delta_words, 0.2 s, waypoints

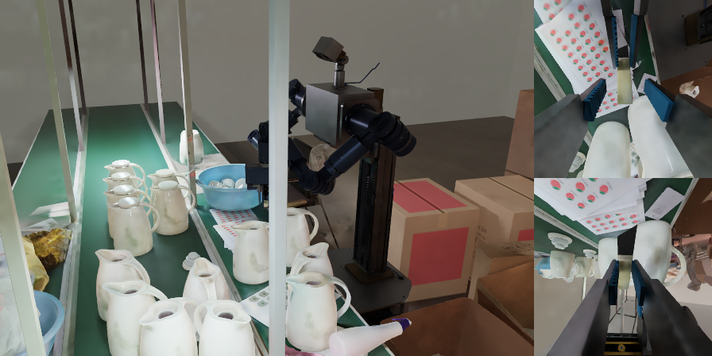R -4 771 1815, 2 49 -87, 100 2 3, 16. L -3 745 1780, 2 99 11, 100 -2 -1, 46. Camera 926, 0 34 94, 100 0 0

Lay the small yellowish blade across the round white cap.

R left 1 tipaway 0 close 6 L down 2 away 1 tipaway 0 close 8
